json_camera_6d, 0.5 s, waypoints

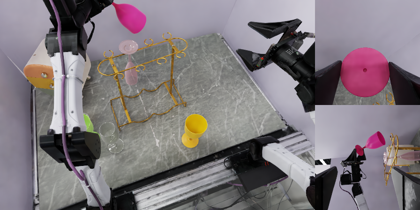R 266 -196 576, -51 -73 46, 0 54 84, 91. L -176 -345 601, 15 -88 45, 83 -14 -54, 75. Camera 833, 0 -51 -86
{"right": {"position": [0.266, -0.196, 0.576], "rotation": [0.862, -0.428, 0.272, 0.000, 0.537, 0.844], "gripper": 0.091}, "left": {"position": [-0.176, -0.345, 0.601], "rotation": [-0.536, -0.455, -0.711, 0.831, -0.137, -0.539], "gripper": 0.075}}

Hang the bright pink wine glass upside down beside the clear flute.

{"right": {"position": [0.273, -0.206, 0.573], "rotation": [0.897, -0.375, 0.234, -0.002, 0.525, 0.851], "gripper": 0.092}, "left": {"position": [-0.207, -0.311, 0.657], "rotation": [-0.084, -0.584, -0.808, 0.969, 0.141, -0.203], "gripper": 0.034}}
